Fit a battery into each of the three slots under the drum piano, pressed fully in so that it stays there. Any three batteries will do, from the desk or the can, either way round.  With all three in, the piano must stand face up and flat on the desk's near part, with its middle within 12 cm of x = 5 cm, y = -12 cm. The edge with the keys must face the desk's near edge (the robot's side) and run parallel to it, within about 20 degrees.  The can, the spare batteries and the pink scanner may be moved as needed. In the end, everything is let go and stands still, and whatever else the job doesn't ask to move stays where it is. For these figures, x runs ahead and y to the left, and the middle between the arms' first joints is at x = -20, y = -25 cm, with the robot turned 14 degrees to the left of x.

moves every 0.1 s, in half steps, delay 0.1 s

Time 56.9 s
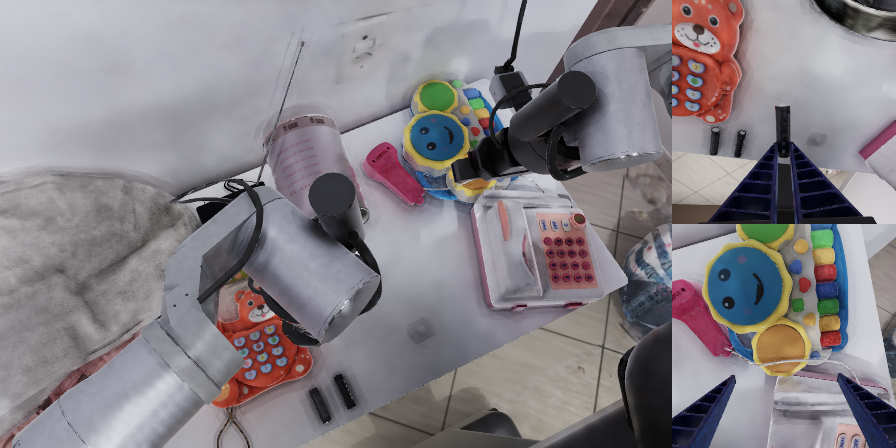C568 R555666339490595530598503522103e625597321 L499662283513599508572485568013e450586226

L469484477507516484490e485506435
L471482478508516486490e489504440
L475482480510514487490e493502442
L476482481510514487490e496502444
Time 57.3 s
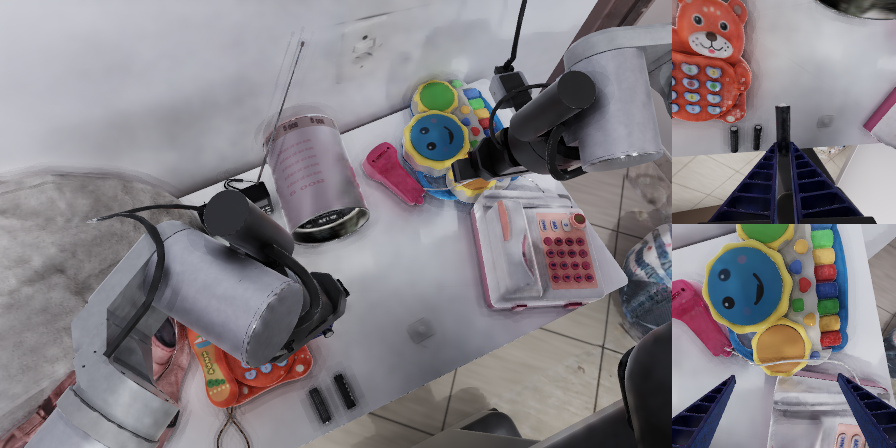C568 R555666339490595530598503522103e625597321 L492658277527596512579471555014e447587212

L476482481512512488490e498502448
L477484484512510491490e501500452
L480486486511510493490e503500460
L486488489509508493490e503500467
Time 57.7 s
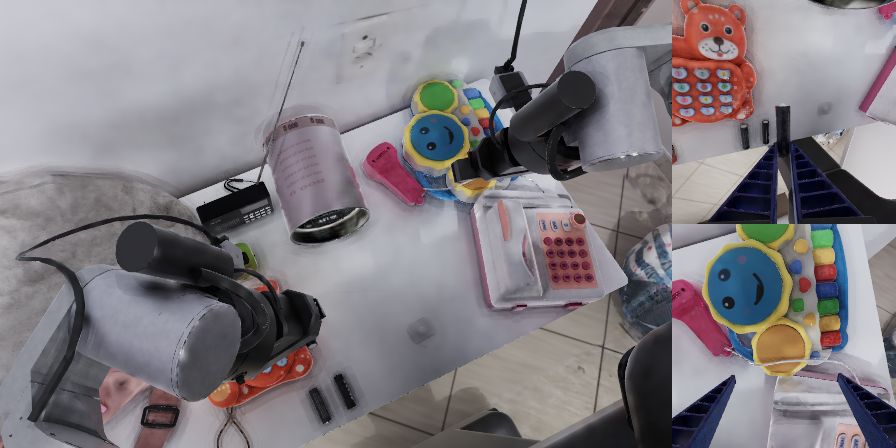C568 R555666339490595530598503522103e625597321 L488655274534593516581463545014e447587203

L486488492508506495490e504498474
L490492494507504497490e502498480
L494496499e503500488
Le500500496
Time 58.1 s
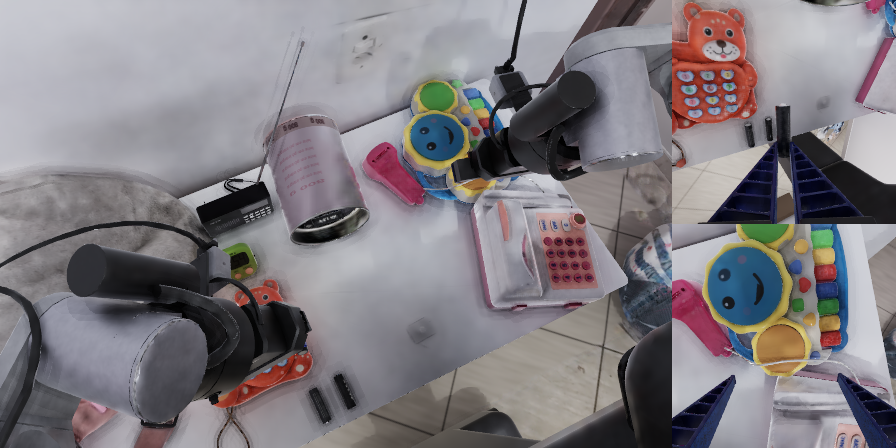C568 R555666339490595530598503522103e625597321 L486653272537591519582458540014e448587198

hold
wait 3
R499520513
R499536525
R501532517
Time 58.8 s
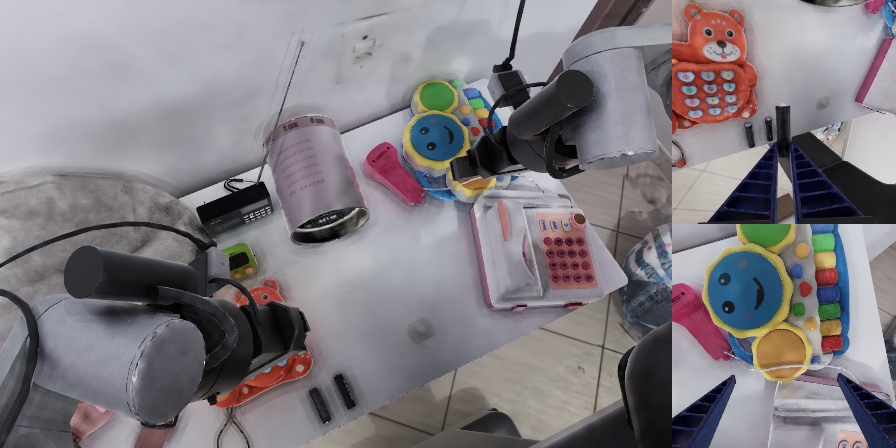C568 R555668341490595530597504522103e625597321 L486653272537591519582458540014e448587198

R500528507498502499500
R498530503
R502528501
R500522500
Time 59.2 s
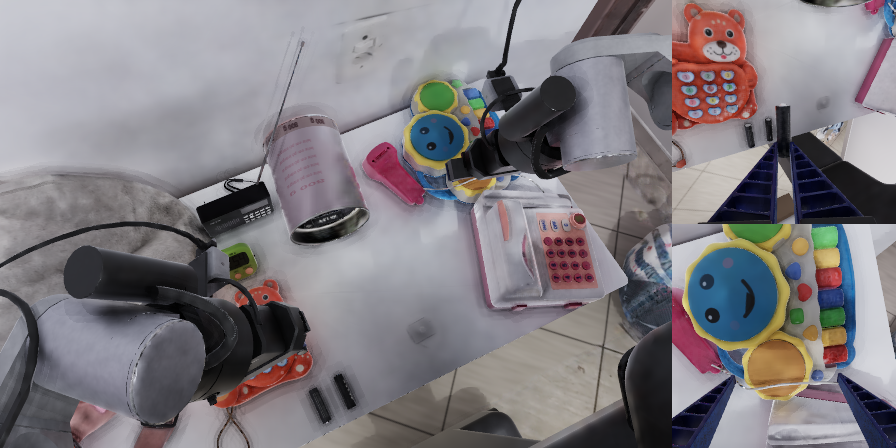C568 R555674343490595530598503521103e625600322 L486653272537591519582458540014e448587198

R498520499
R499520497498498499500
R499516497
R500510500
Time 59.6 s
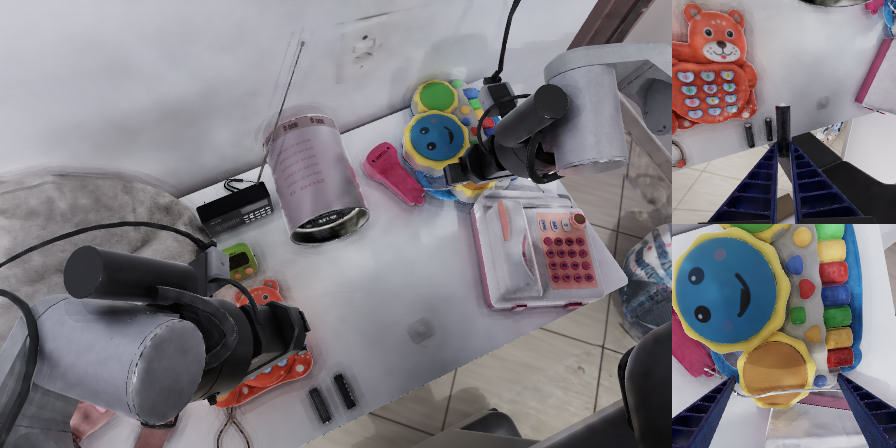C568 R555678343490595529598503522103e625602322 L486653272537591519582458540014e448587198

R498510499500496500500
R497512498500492500500
R498516496500490500500
R498512496500494500500
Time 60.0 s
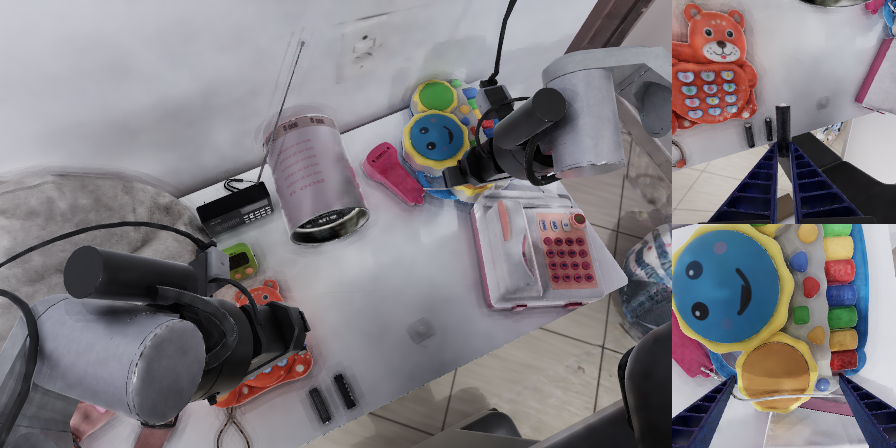C568 R555679343489595529597503525103e625603322 L486653272537591519582458540014e448587198

R500508500
hold
hold
hold
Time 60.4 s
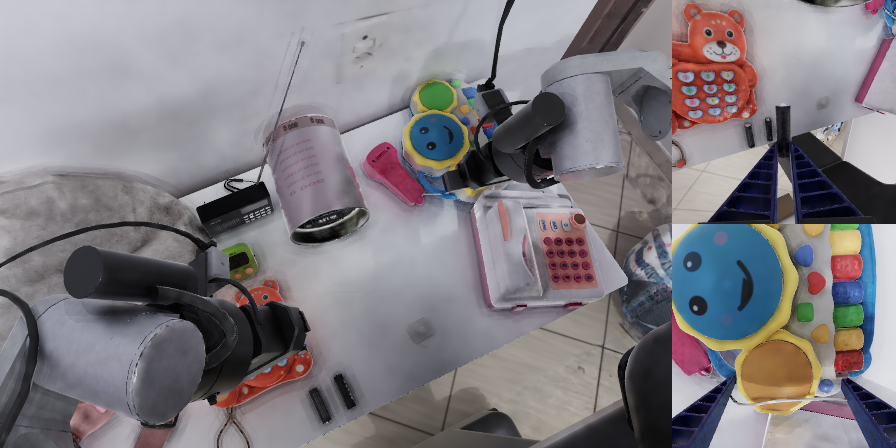C568 R555680342489595529596503527103e625603322 L486653272537591519582458540014e448587198

R499502502500498500460
R497500501500498500460
R497498501499500502460
R499498502499500502460
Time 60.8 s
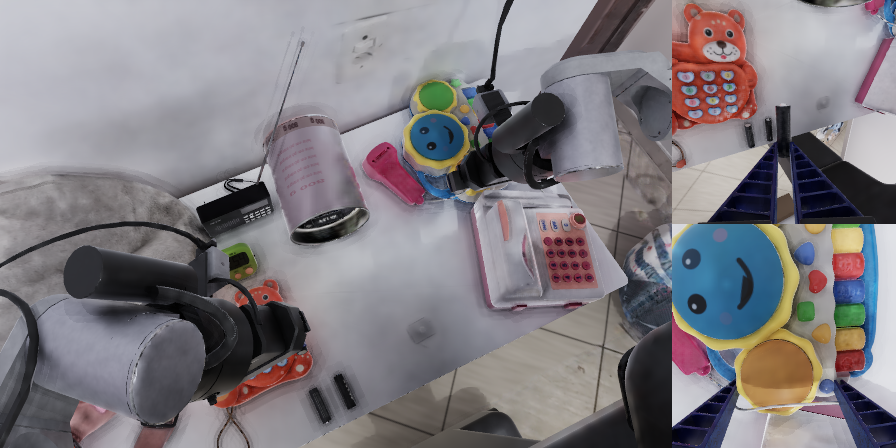C568 R555681342489595529596503528088e625603322 L486653272537591519582458540014e448587198

R499498502500500500460
R499498502500500500460
hold
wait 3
R495466509
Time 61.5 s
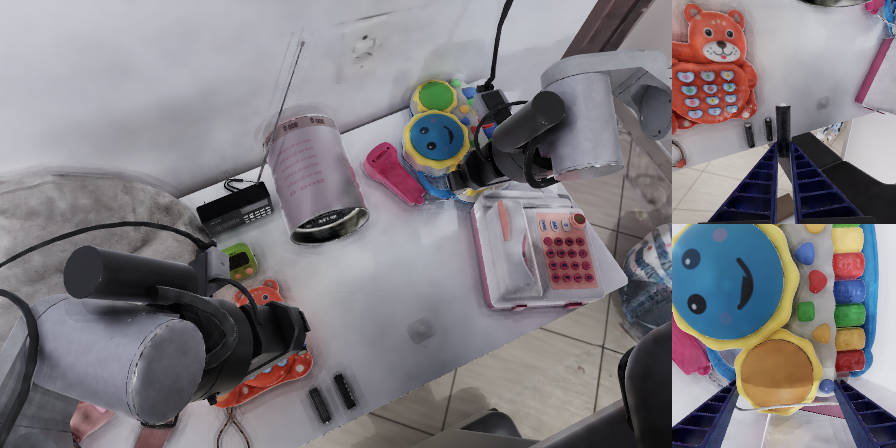C568 R555681342489595528596503528088e625602322 L486653272537591519582458540013e448587198

R492432518
R486412527
R485412533
R483412536
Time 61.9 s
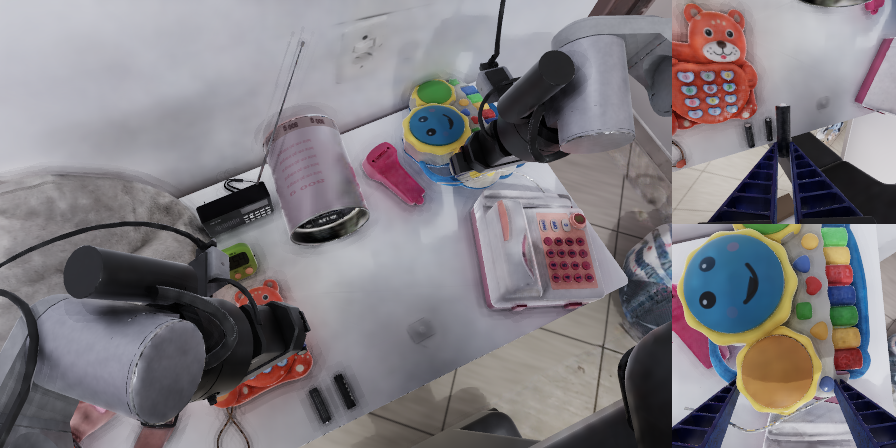C568 R554667345490596526596502528088e622598322 L486653272537591519582458540013e448587198

R480412537505502503490
R475408527507506504490
R472408511507506504490
R475410476503506502490
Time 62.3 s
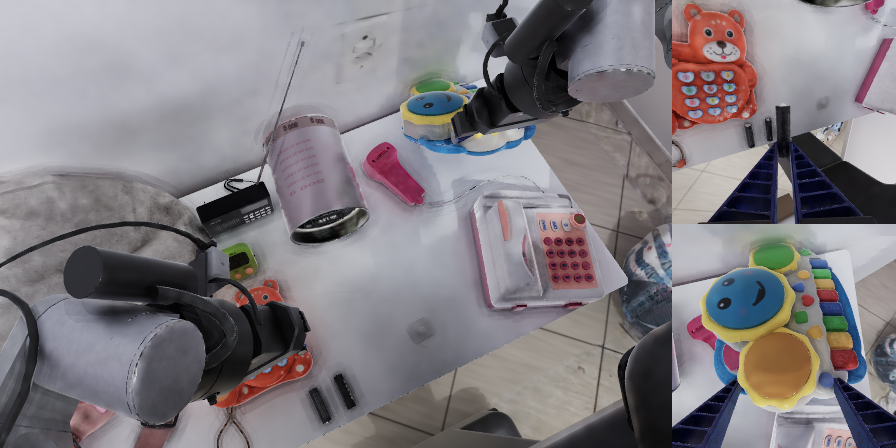C568 R551652349490595529597502525088e618592321 L486653272537591519582458540013e448587198

R475410455503508499490
R473406444503508499490e463430473
R473404440501508498490e461426468
R466410443504508498490
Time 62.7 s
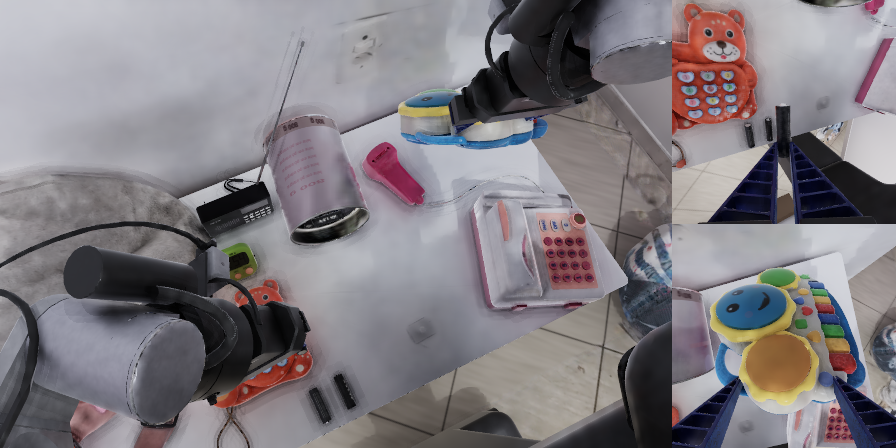C568 R545632339493595530598501518088e609580316 L486653272537591519582458540013e448587198

R459422443504508498490
R447436448504510500490
R441444451503510502490
R445462456497512505490
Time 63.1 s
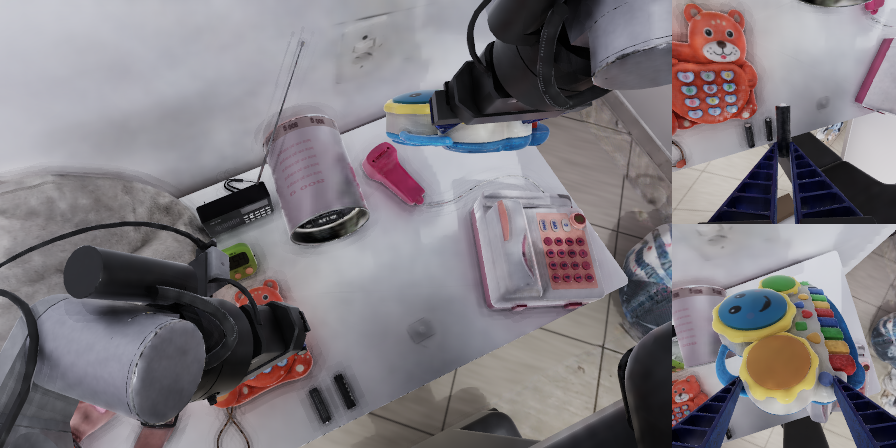C568 R535618328496594533599500511088e598572310 L486653272537591519582458540013e448587198

R450476463491516507490
R467490469486522508490
R481496470482526510490
R490500473480526514490
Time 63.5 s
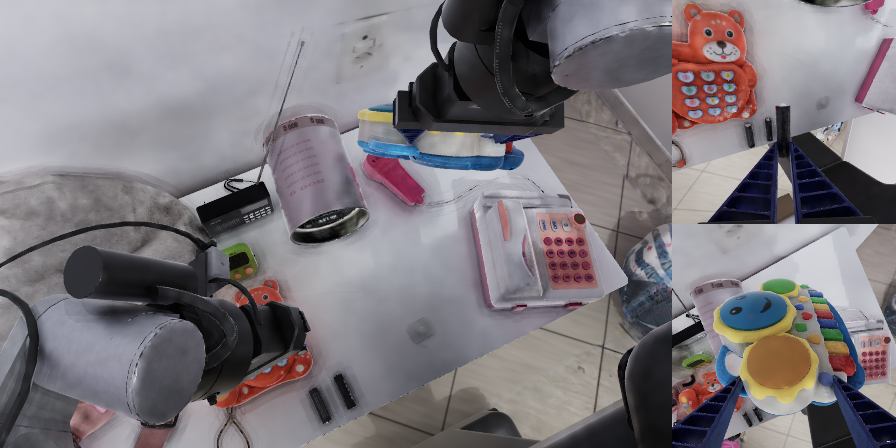C568 R528616322495596527600506497088e590570306 L486653272537591519582458540013e448587198

R491504472479526516490
R497504473478528513490
R496504472478526513490
R495504474477526514490
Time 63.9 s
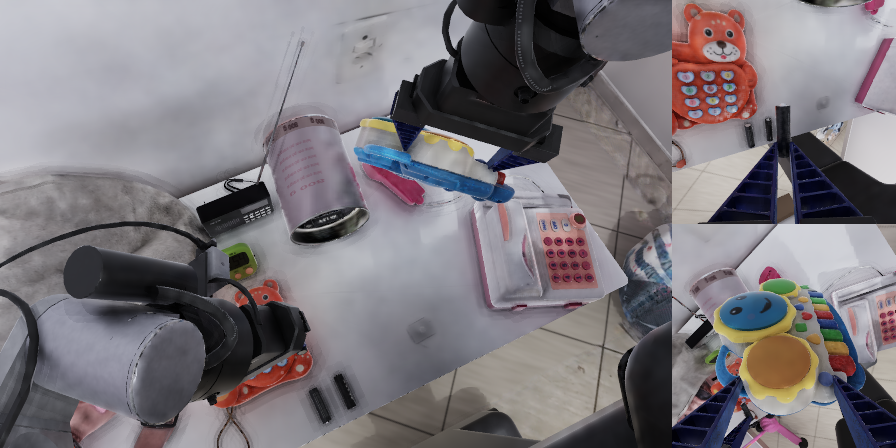C568 R526616316489598514596514474088e592571308 L486653272537591519582458540013e448587198

R495502474477526514490
R496504472478526513490
R496504472478526513490
R496504472477526514490
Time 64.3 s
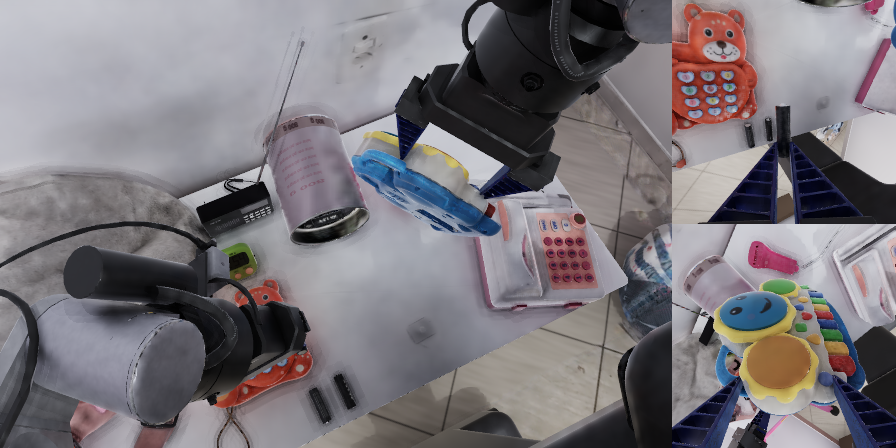C568 R524617311481598502586518453088e598573311 L486653272537591519582458540013e448587198

R496502472479526516490
R497504470480526514490
R497504470478524513490
R497504470477524514490
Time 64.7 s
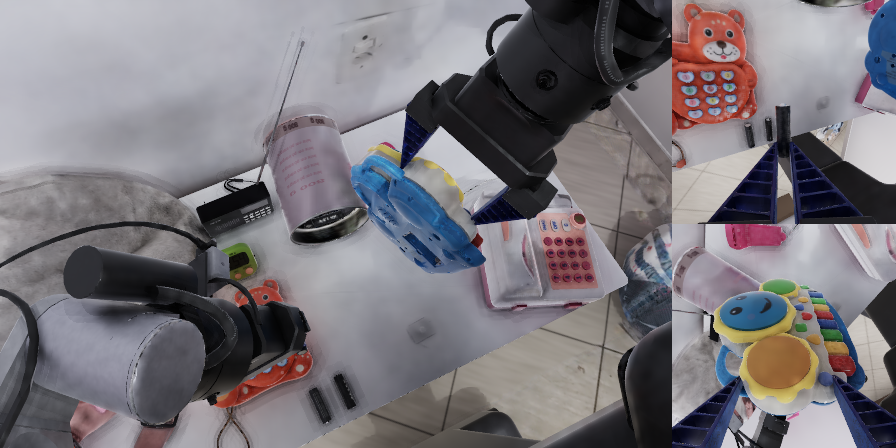C568 R523618305470595492572517433088e606576314 L486653272537591519582458540013e448587198

R496504472477526514490
R497504470478526513490e540528515
R497504470478526513490e539530512
R495502469479526516490
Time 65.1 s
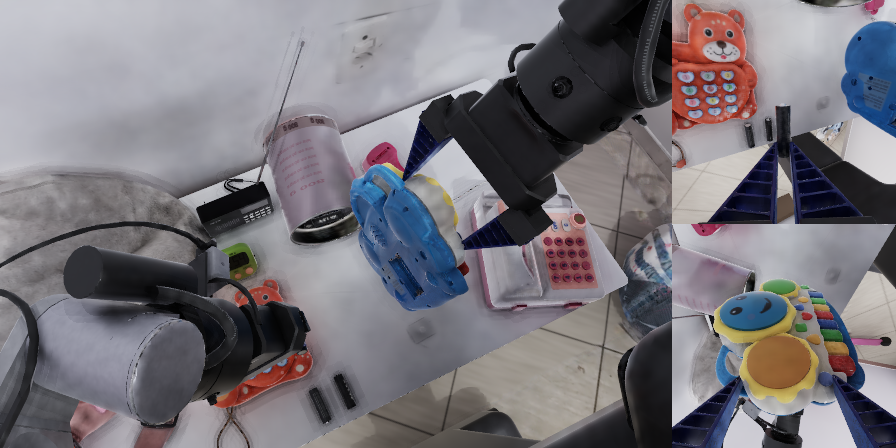C568 R521619299456589484553511416088e616580317 L486653272537591519582458540013e448587198

R497502470479526516490
R503510472481522517490
R508518475480522518490
R522534478482520522490
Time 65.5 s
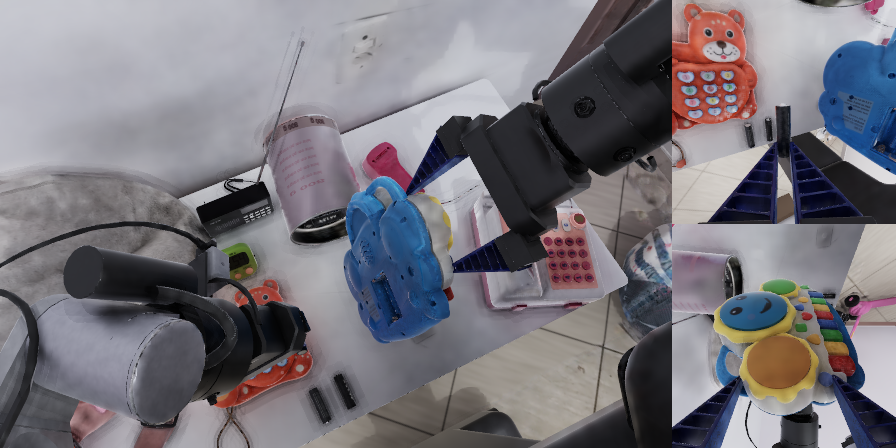C568 R521620295442579481534503406088e628585316 L486653272537591519582458540013e448587198

R530542481487516522490
R524534487492508514490
R519524488494504510490
R517520494496504511490
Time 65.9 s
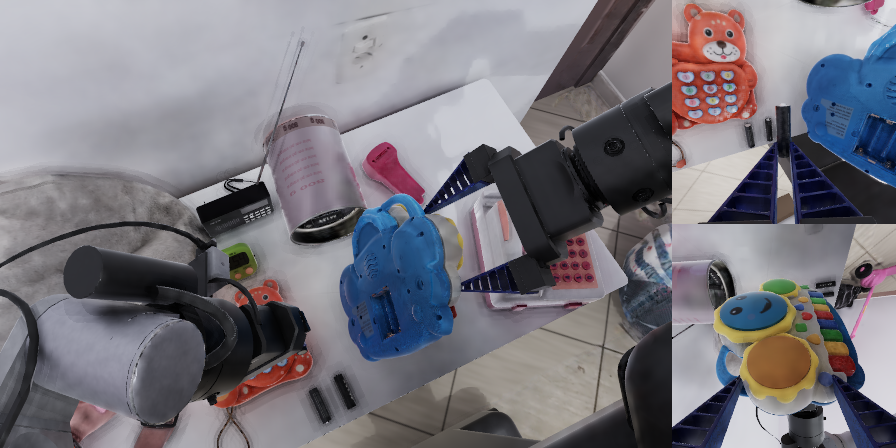C568 R525627293431570481526500404088e642589313 L486653272537591519582458540013e448587198

R519524495497502510490
R515518495498502508490
R510514494498502508490
R509510493499502506490
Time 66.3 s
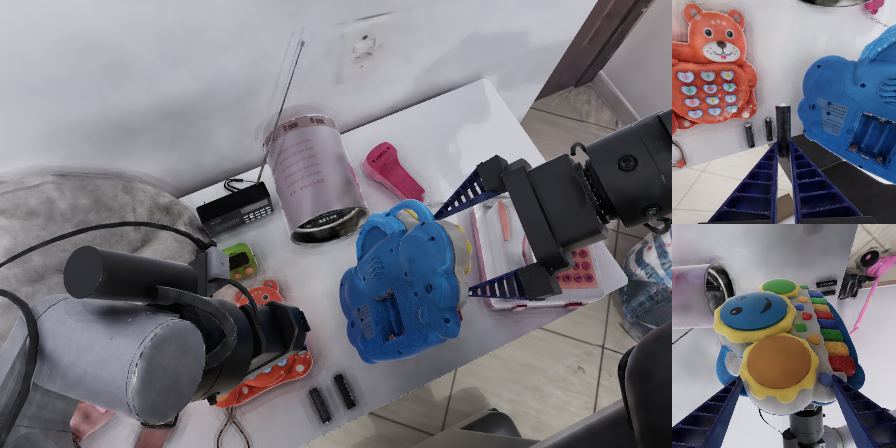C568 R528631292426565482525500403088e649591310 L486653272537591519582458540013e448587198

R509510496498502503490
R508510495497502505490
R507510497497502505490
R509510496
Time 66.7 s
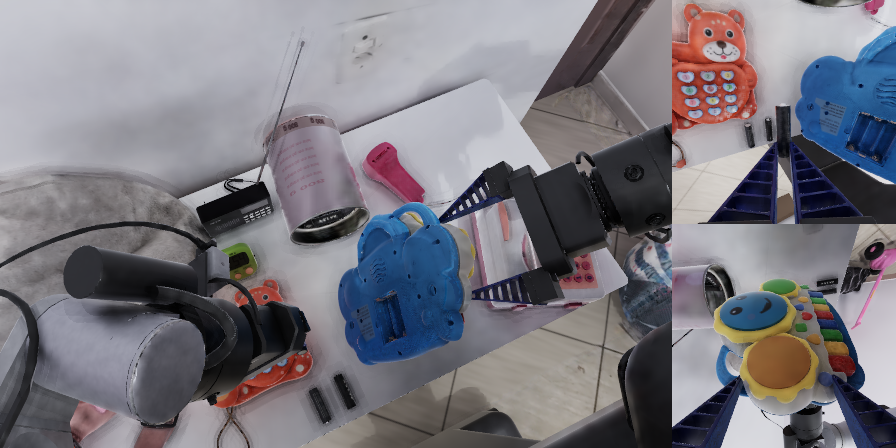C568 R529633292424562482523500403088e652591308 L486653272537591519582458540013e448587198

R507506497498500503490
R502502497
hold
hold
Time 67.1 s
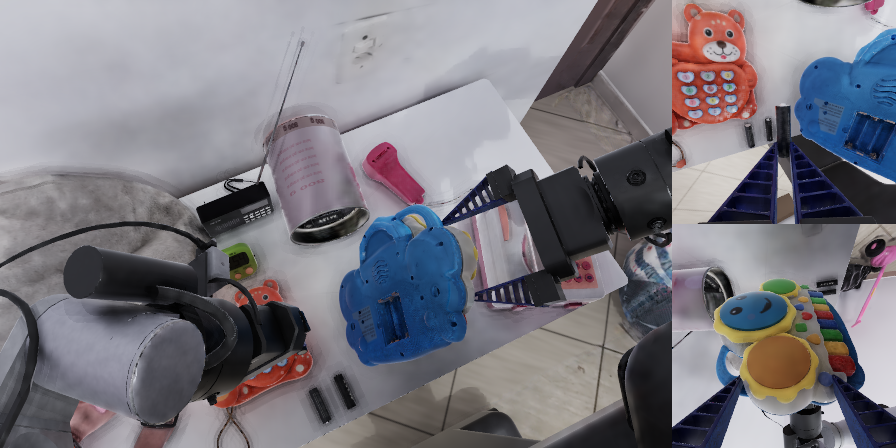C568 R530634292423561482523500403088e653592307 L486653272537591519582458540013e448587198

hold
hold
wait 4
R500522500
R500544500
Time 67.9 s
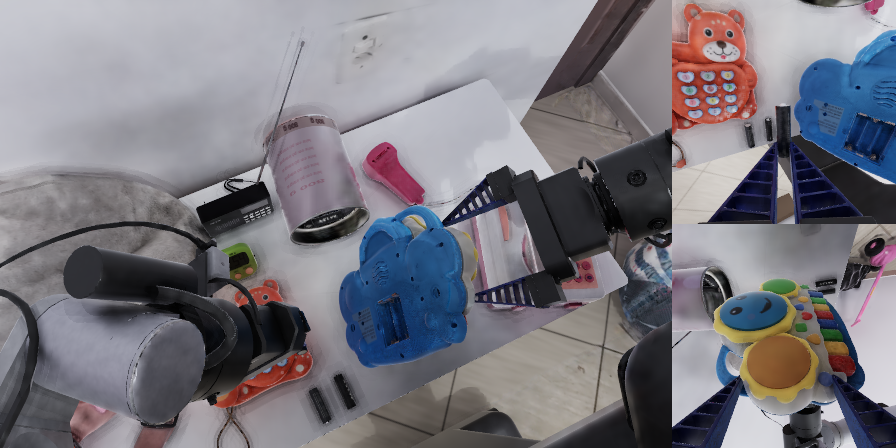C568 R529634292422561482523501403088e654592307 L486653272537591519582458540013e448587198

R511552497499500495490
R517542499
R527532505501500494490
R533526508501502491490
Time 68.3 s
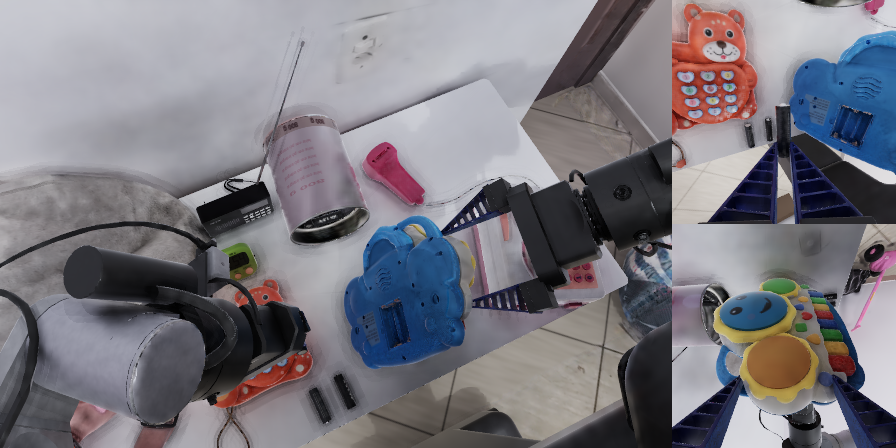C568 R532642292424562482523500403088e655594306 L486653272537591519582458540013e448587198

R535526507502500489490
R532524505502500489490
R526522504501500491490
R516514500499500495490
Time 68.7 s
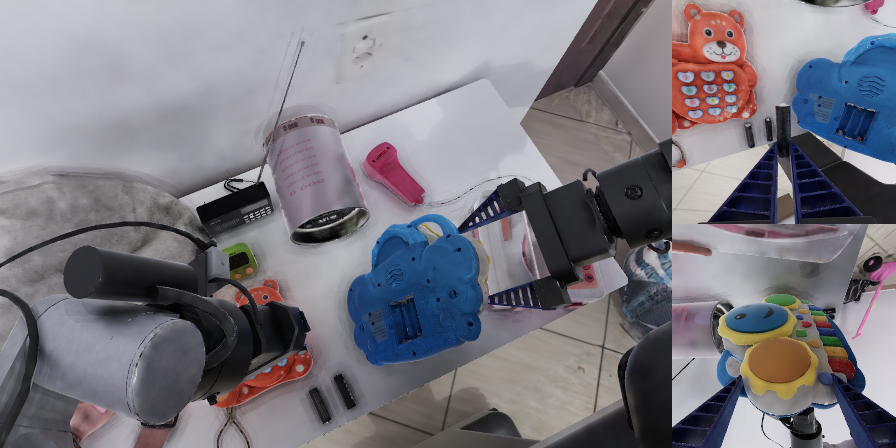C568 R538646294427566484522501403088e658592303 L486653272537591519582458540013e448587198

R514514499499500495490
R514514499500500493490
R516514500500500493490
R514514499
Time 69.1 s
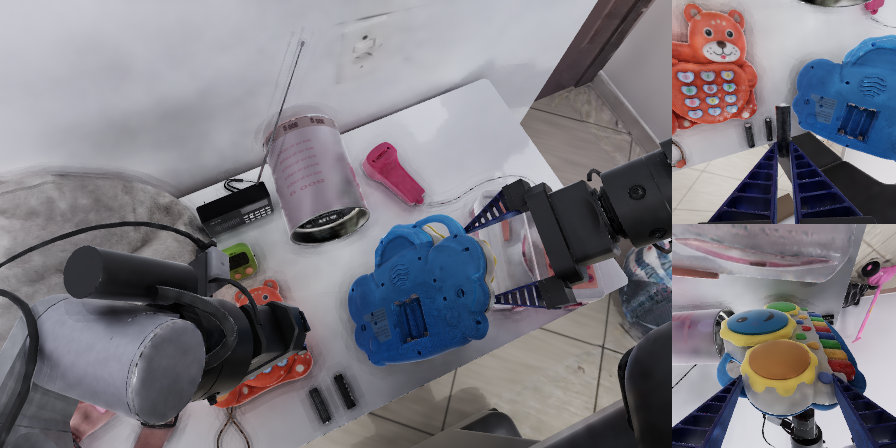C568 R540647294429568484522500402088e659592302 L486653272537591519582458540013e448587198

R514514499500498496490
R514514499
R512512500499500495490
R509510501
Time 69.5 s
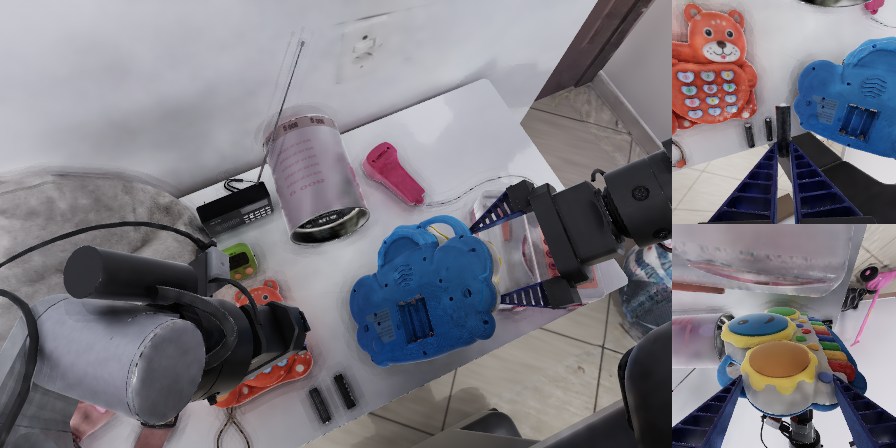C568 R542648295430569484523500403088e660591301 L486653272537591519582458540013e448587198

R505508499
R504506498
R504506498
R504506498
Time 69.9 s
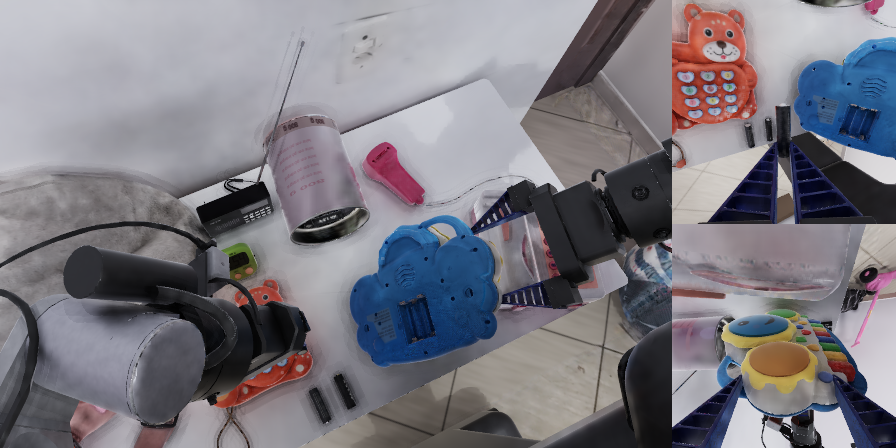C568 R542649295430570484522500403088e660591301 L486653272537591519582458540013e448587198

R504506498
hold
hold
hold
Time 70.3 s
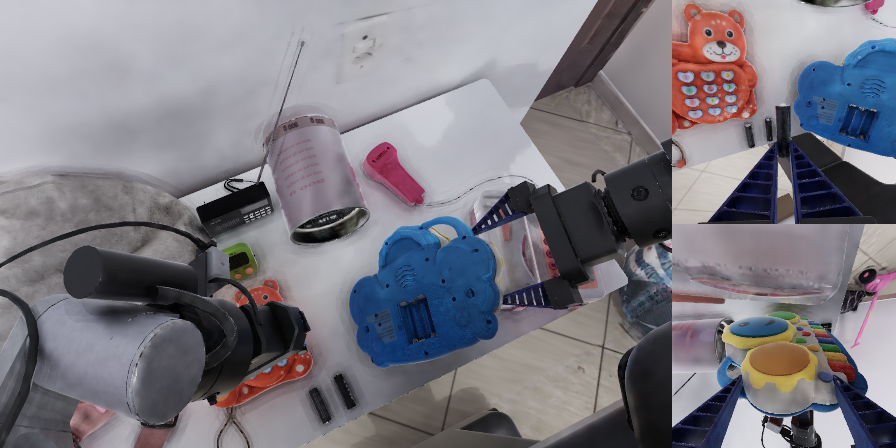C568 R542649295431570484522499403088e660591301 L486653272537591519582458540013e448587198

hold
L516504500503504495490e500502500
L555514502510516480490e498508503
L594526502513526466490e493514508
L607528503516524461490e492518514
L597522502517516464490e493518508
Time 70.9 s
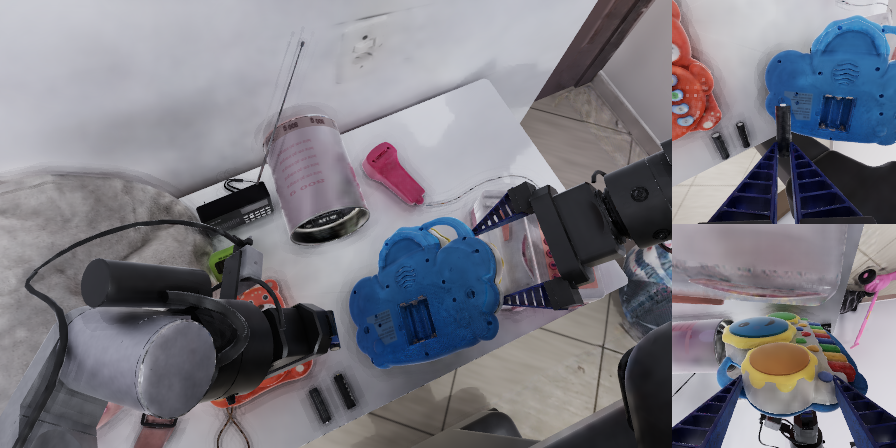C568 R542649295431570484523499403088e660591301 L499655274555581522577441525013e447589199

L561514499510508476490e495514504
L525508496502502489490e498508503
L507502500
hold
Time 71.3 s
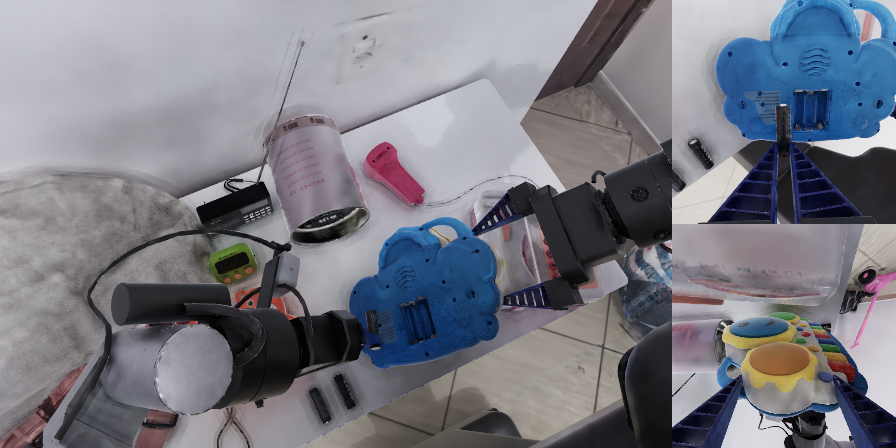C568 R543649295431570484523499403088e660591301 L510657275567571524569429517013e446591200

hold
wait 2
L513496498494508499490
L523490500488514497490
L525486505488514497490
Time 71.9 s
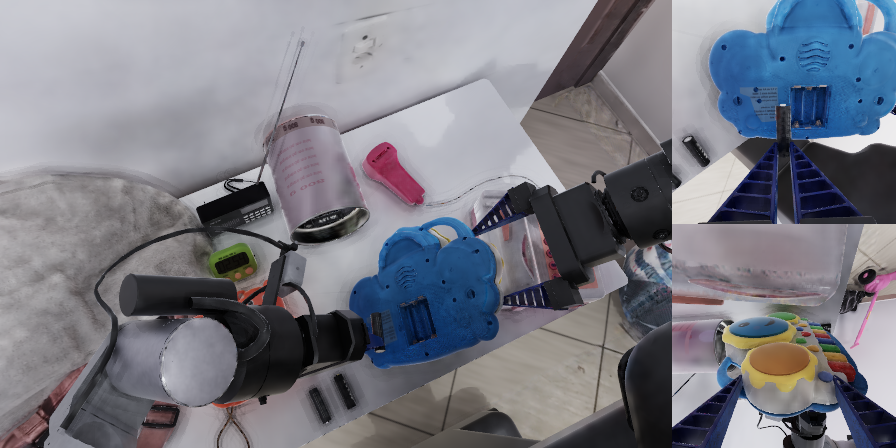C568 R543649295431570483523499403088e660591301 L512657274569571516569429517013e446592204

L522486506490512497490
L522490506490512497490
L522496506492510498490e506492545
L519498507492508498490e507488539
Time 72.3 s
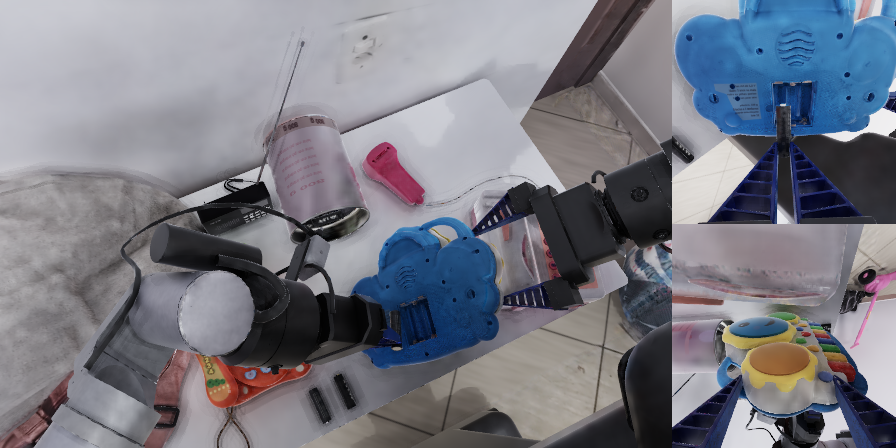C568 R543649295431570483523499403088e660591301 L517655274571570506568429516013e445594213

L513500505493508500490
L510502506
L510506506
L509510505
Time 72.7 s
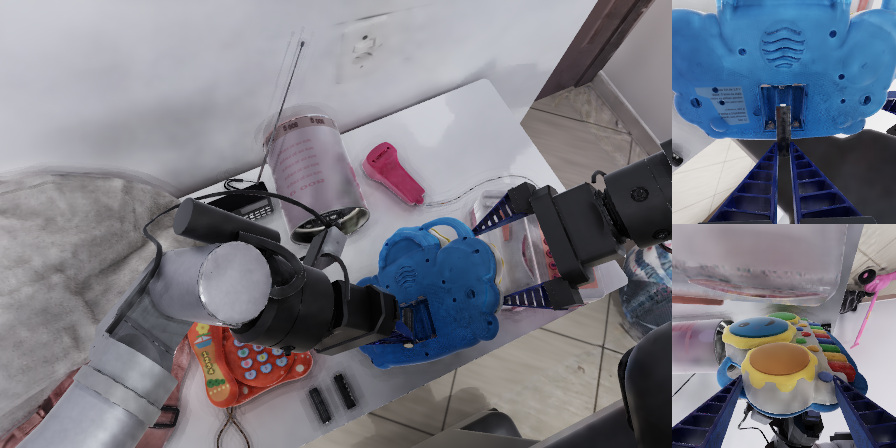C568 R543649295431570483523499403088e660591301 L520655275572570500569429516013e446593219

L507510504
L506510501
L505508503
L505508503
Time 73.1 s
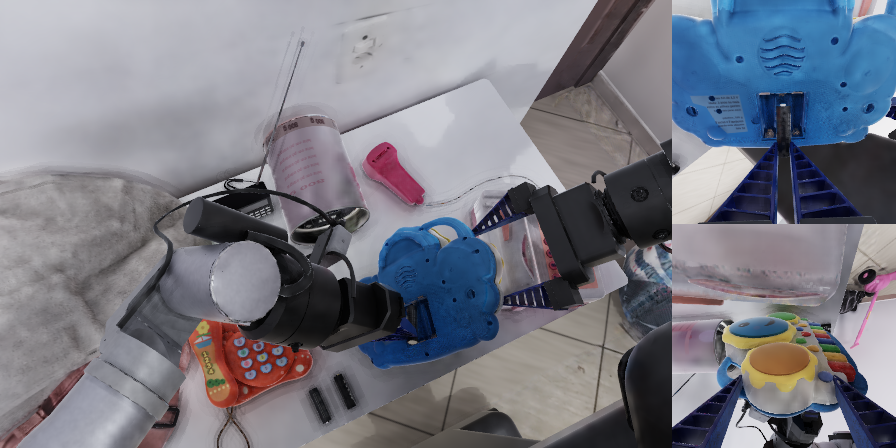C568 R543649295431570483523499403088e660591301 L522657276572570501569429516013e446594220

L504508505
L502508504
L501506503
L500504504
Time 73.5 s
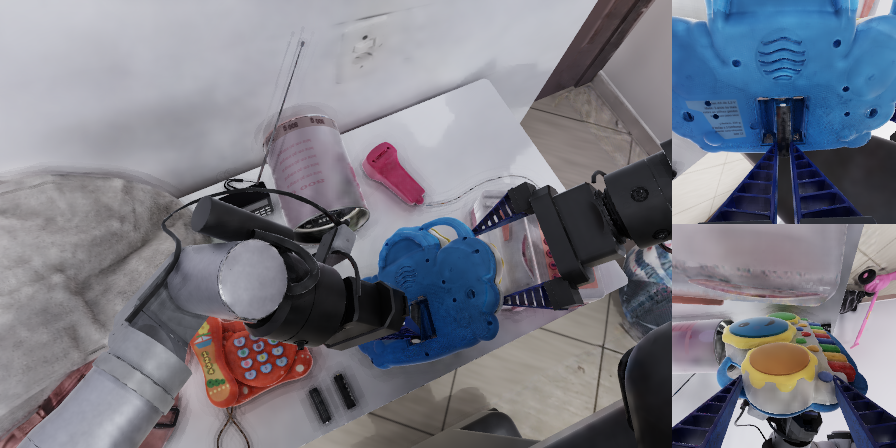C568 R543649295431570483523499403088e660591301 L523658277572570500569429516013e446594222

L499504506
L498504508
L497502510
L495502509
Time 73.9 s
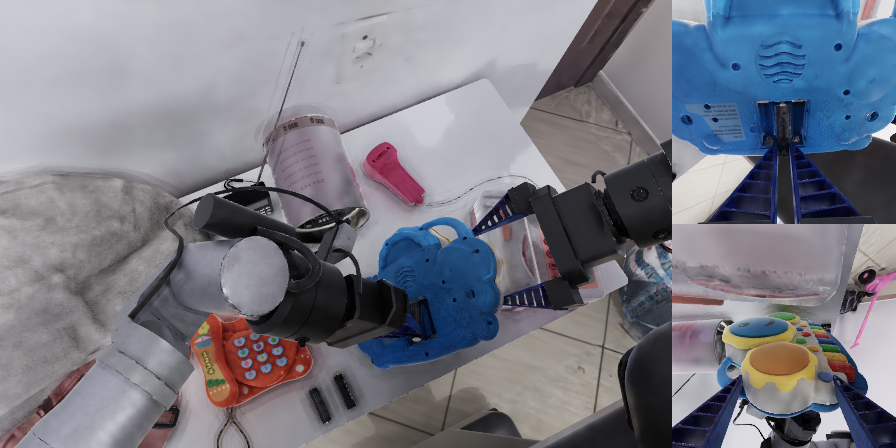C568 R543649295431570484523499403088e660591301 L523658277572570500569429516013e446594222

L498504508506494501490
L499504509511490502490
L502504504511488502490
L501506503511488504490
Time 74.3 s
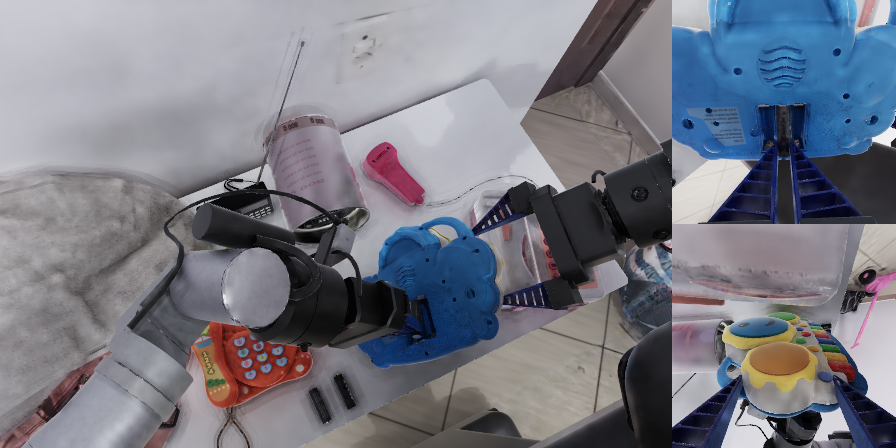C568 R543649295431570484523500403088e660591301 L524659278571570507568429516013e446594219

L502506501511488504490
L501502503506492501490
hold
hold
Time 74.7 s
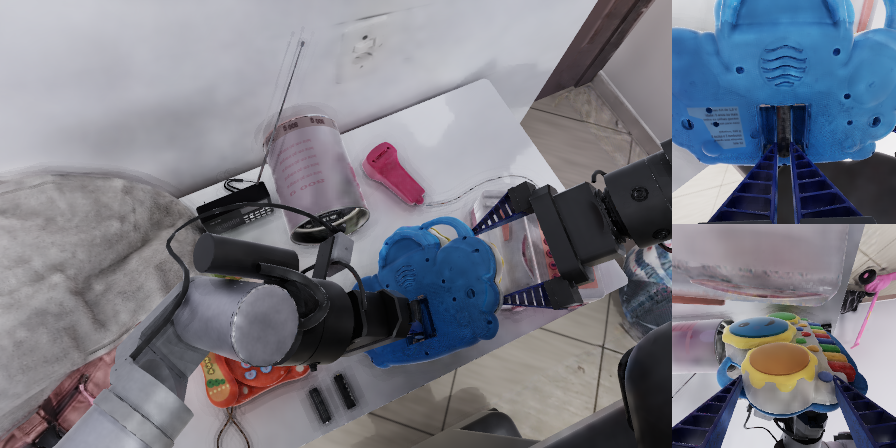C568 R543649295431570484523500403088e660591301 L524660278570571514569429516013e446593215

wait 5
L499500502502500501514
L499500502502500501508
L497500501500500500505
R499498506
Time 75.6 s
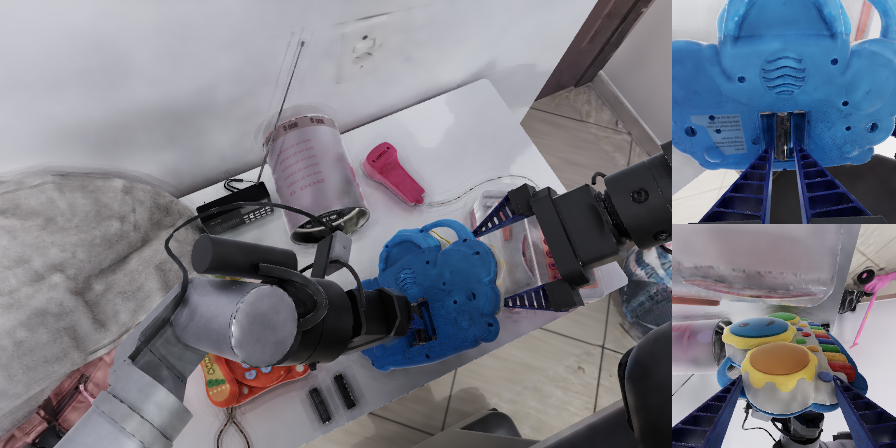C568 R543650294431570483523499403088e660591301 L524660279569570515569429516022e446593215

R499498506
R500498504 L502500497
hold
L492492493
L483484490
